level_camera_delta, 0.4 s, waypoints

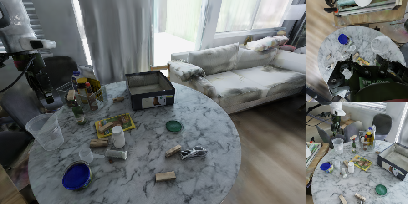R -382 297 442, 11 97 -20, -78 21 58, 88. Camera 561, 0 56 83, 100 0 0

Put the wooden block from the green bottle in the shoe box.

R498503524502484505499
